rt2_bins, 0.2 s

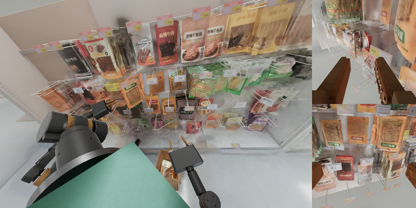R 378 270 800, 45 89 5, -89 45 -1, 72. L 258 747 932, 98 -20 10, 20 98 1, 20. Base. Head 49 43. Camera 126 40 1356, 45 64 -62, 73 -66 -16

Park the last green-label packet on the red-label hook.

0 128 128 128 128 128 128 1 141 127 119 126 131 131 183 128 128 128 128 128
